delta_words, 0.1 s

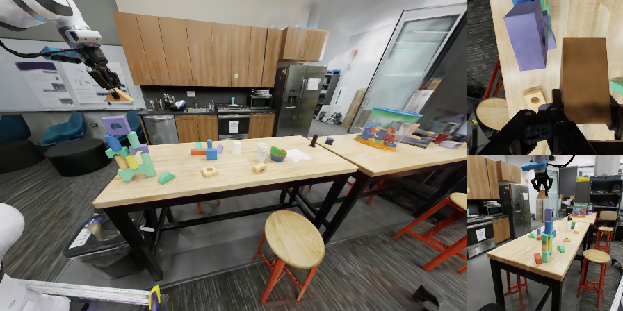R -500 65 625, 25 97 6, -22 0 98, 38. Camera 483, 1 49 87, 100 -2 0

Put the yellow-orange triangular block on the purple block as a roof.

R right 14 down 12 near 27 ccw 7 tipleft 1 close 38
